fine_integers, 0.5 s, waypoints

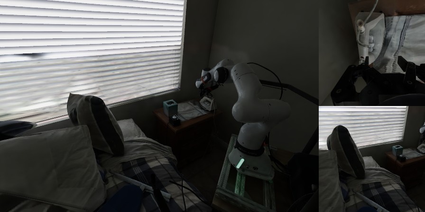R 427 -720 148, 3 -34 -94, 53 80 -28, 74. Camera 98 761 816, 45 -75 -48, -86 -51 0
42659,-71990,14784,8057,28647,-4962,7412

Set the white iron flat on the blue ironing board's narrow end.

40433,-77398,12222,7644,27843,-5605,7410
